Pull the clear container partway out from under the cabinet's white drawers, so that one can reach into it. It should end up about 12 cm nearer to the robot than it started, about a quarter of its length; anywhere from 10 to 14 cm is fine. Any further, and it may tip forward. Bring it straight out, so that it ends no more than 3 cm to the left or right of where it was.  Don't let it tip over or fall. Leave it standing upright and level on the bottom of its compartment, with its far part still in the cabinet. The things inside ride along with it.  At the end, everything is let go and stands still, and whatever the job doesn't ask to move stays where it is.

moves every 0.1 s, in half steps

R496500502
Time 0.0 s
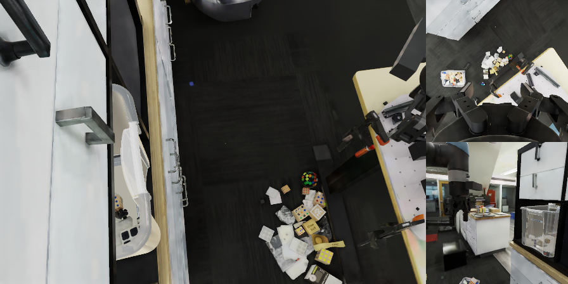C570 R587637311502600501556499583085

R483500501500504503500
R463500502500508508500
R439502504501512514500
R414502503500516521500
R388502504498522528500
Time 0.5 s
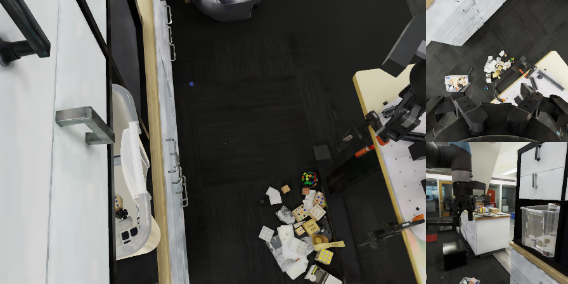C570 R580637311496600501560502580085

R366500502497526533500
R347498501495530538500
R330496499494532543500
R317494496489534547500
R310492492487536550500
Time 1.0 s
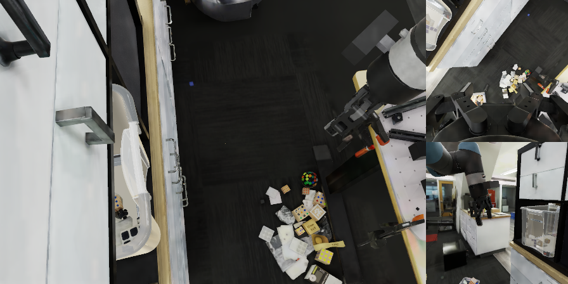C570 R557636312476597501570517569085

R304490487483536552500
R302488482478536553500
R305486477476536556500
R310484471472534558500
R320482466467532557500
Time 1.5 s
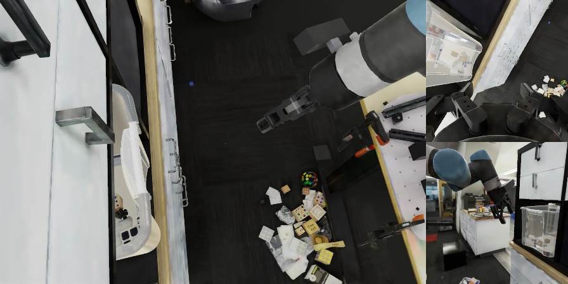C570 R527634309449586498573544552085

R331482460466530555500
R345482456464526554500
R359482453463522553500
R375484451463518550500
R391486450463516547500
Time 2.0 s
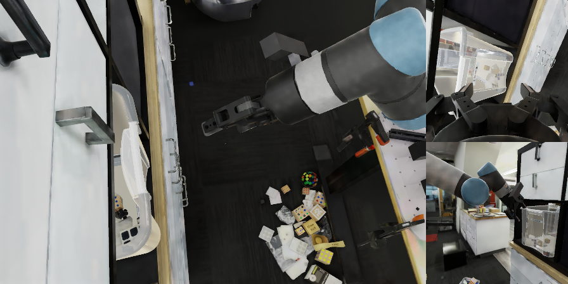C570 R504631303426567492562572532085

R407488451462512544500
R423490451464510540500
R436492455466506534500
R449494459470504530500
R460496464476502524500
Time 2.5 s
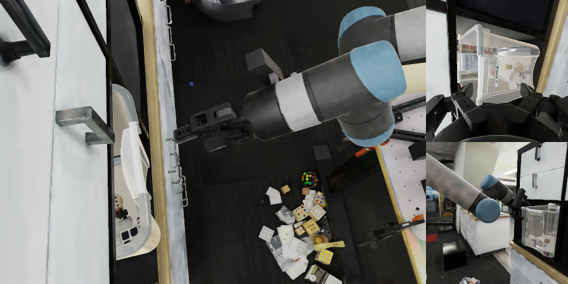C570 R492629297414549486547587515085

R470498470480502519500
R481500477485500513500
R488502484490500508500
R494504489493500505500
R495504493
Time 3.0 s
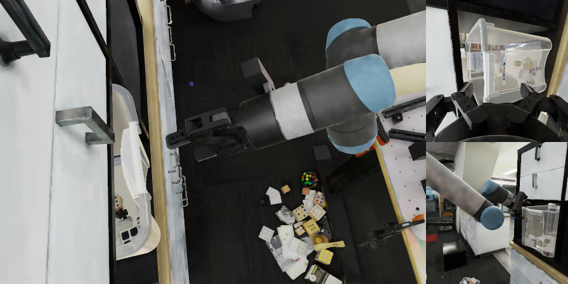C570 R489628294410541483540591508085

R498504496
R500504497
R500504497
hold
hold
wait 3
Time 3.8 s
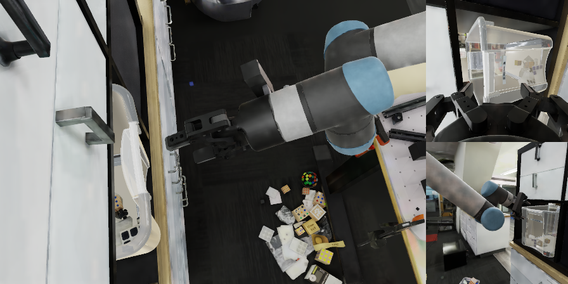C570 R489629293410541483540591507085

R489502501500500508462
R476502500498500517462
R464502497497500524462
R460500496494500527490
R456500495494500530473
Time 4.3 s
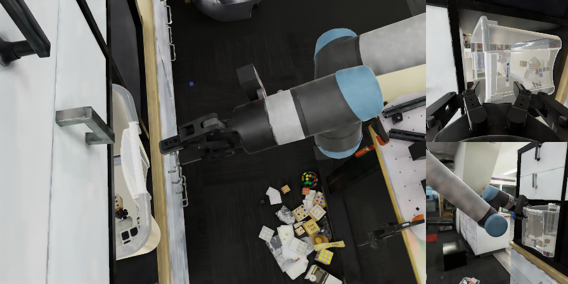C570 R485629293407533482532594506054

R454498494493500531486
R452498494493500534500
R454498494494500533500
R453498492494500533500
R453496492493500534500
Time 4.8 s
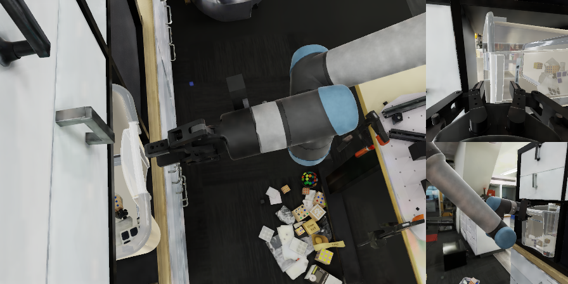C570 R478629292403515482514599503047

R453496492493500534500
R456496492493500531500
R460496493494500524494
R466498496496500516494
R476498497499500510460
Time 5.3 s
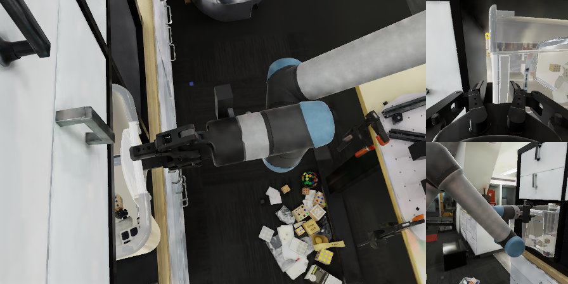C570 R472629291402502481502600500044

R484498499500500506460
R490498499500500503460
R494498500499500501460
R497498500500500500470
R499498501500500500483
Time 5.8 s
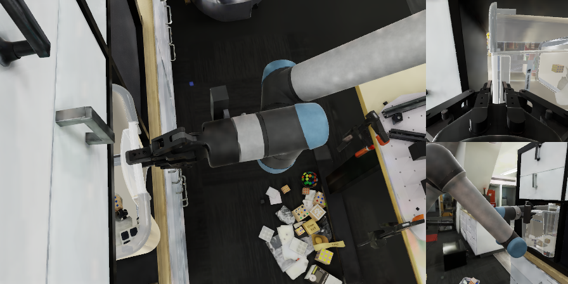C570 R471629291402501481501600500018

R499498501500500500482
R499498501500500500482
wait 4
R513498501
R524498503
R537498504
R546498506
R548498506
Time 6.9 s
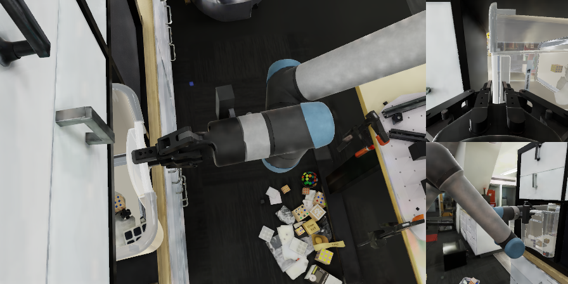C570 R474629291402501481501600500018

R551498506
R553496507
R554496506
R544496505
R544496505
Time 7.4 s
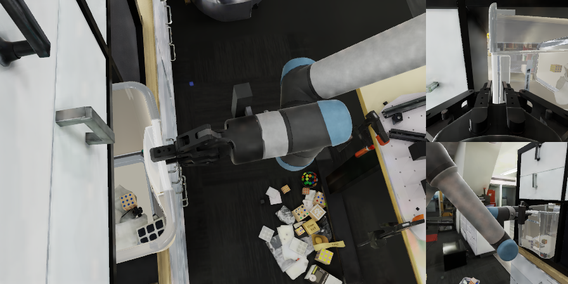C570 R481629292402501481501600500018

R544496505
R548496506
R548496506
R548494506
R546494506
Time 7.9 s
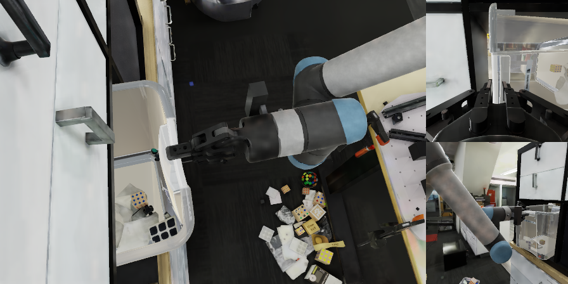C570 R487629292402501481501600500018

R544494505
R541494505
R537494504
R534494504
R531494504
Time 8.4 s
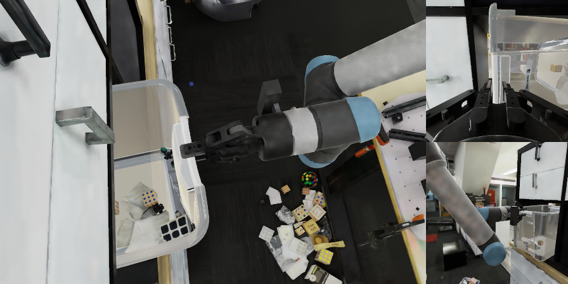C570 R493629293402501481501600499018

R524494503
R521494503
R521494503
R520494502
R520494502
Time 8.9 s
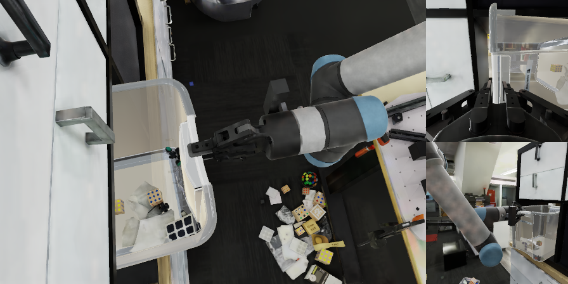C570 R495629293402501481501600499018

R520494502
R519494503
R517494502
R516494504
R514494502
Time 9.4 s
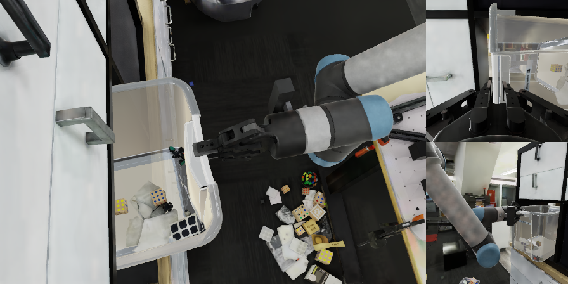C570 R497629294402501481501600499018

R514494502
R513494501
R513494501
R513494501
R513494501
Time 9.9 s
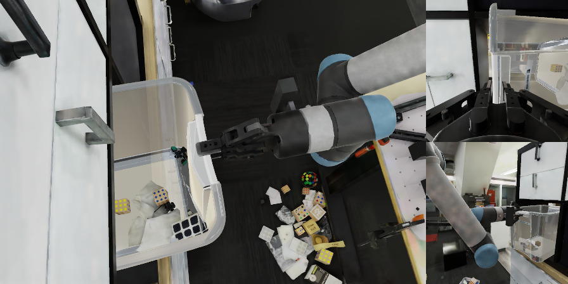C570 R498629294402501481501600499018

R514494502
R514494502
R514494502
R513494501
R510494501
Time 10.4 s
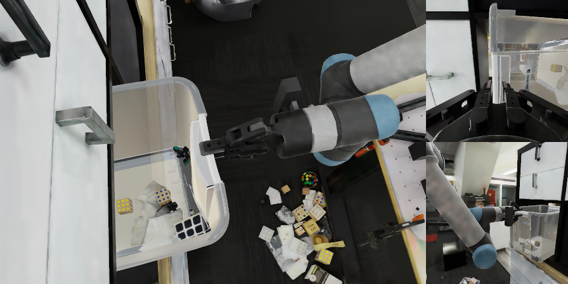C570 R500629294402501481501600499018

R508494500
R507494501
R506496500
R504496501
hold
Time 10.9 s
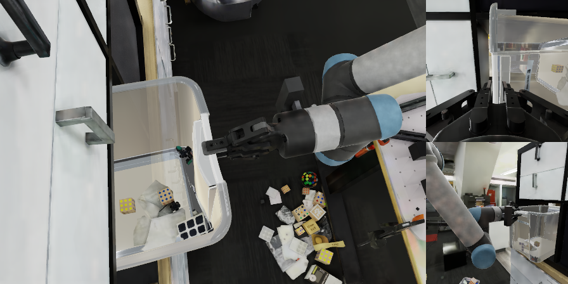C570 R500629294402501481501600500018

hold
hold
hold
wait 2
R499500499500500500523
R499500499500500500523
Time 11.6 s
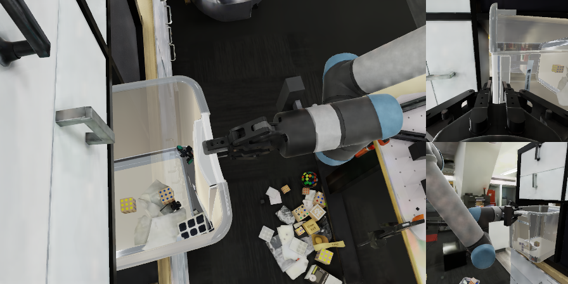C570 R501629294402501481501600500018

R499500499500500500523
R499500499500500500523
R499500499500500500518
hold
hold
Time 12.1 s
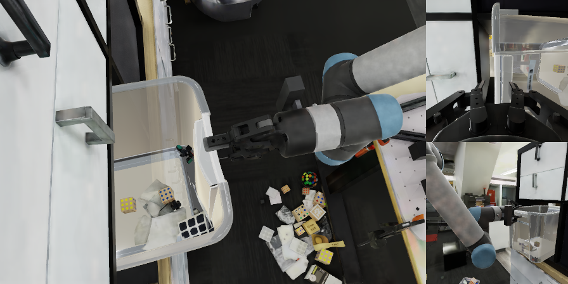C570 R501628294402500481500600500041

hold
R500504500
R500504500
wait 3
R511502502500500500540
R523498505500500500540
R534496507500500500540
R539492508500500500540
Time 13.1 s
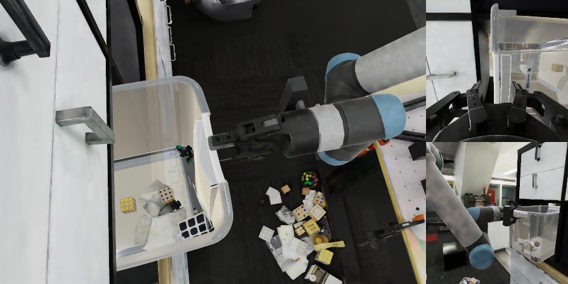C570 R502629294402501481501600500058

R552468512500500500533
R563444514500500500520
R570424515500500500506
R574410516
R557428511
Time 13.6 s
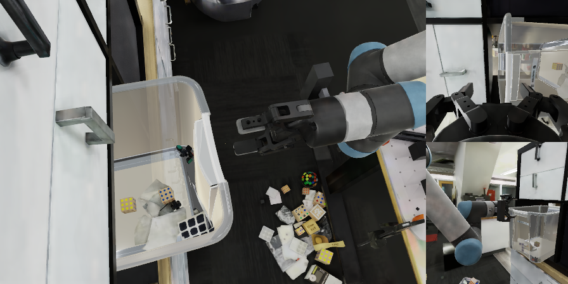C570 R511621296402501481501600499085

R540448509
R524470506
R513484504
R507492501
R504494501
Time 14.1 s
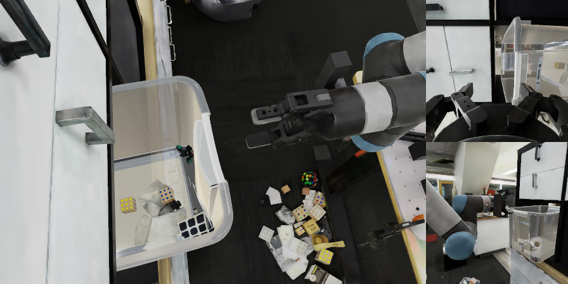C570 R515616297402501481501600499085

R503496503
hold
hold
hold
hold
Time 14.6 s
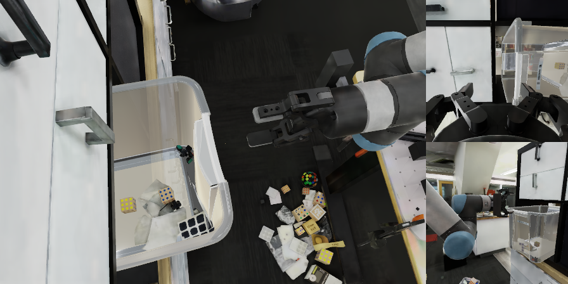C570 R515615297402501481501600499085

hold
hold
hold
hold
hold
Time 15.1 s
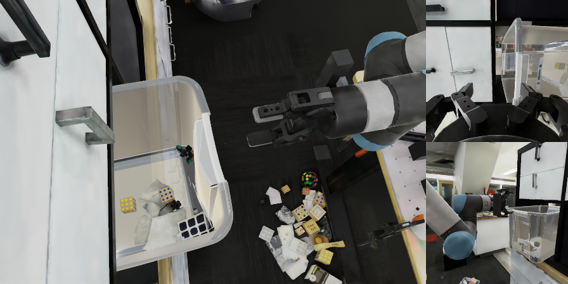C570 R515615297402501481501600500085

hold
hold
hold
hold
hold
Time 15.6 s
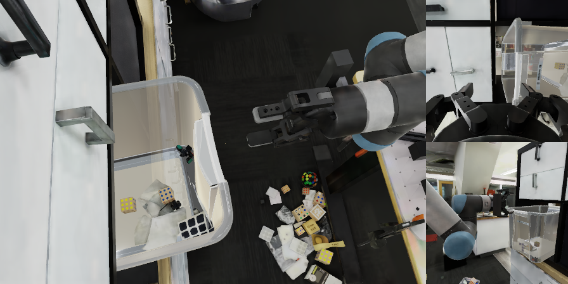C570 R515616297402501481501600499085

done
